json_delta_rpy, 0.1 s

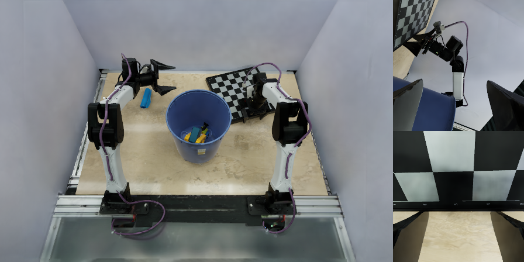R 424 -275 22, 11 7 -99, 27 -96 -4, 86. L 517 117 213, 41 -88 -23, 48 0 88, 86. Camera -157 16 958, 48 -1 -88, 0 -100 1

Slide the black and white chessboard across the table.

{"right": {"position": {"x": -0.7, "y": -2.1, "z": 8.3}, "rotation": {"roll": 1.0, "pitch": -4.2, "yaw": -0.1}, "grip": 1.00}}
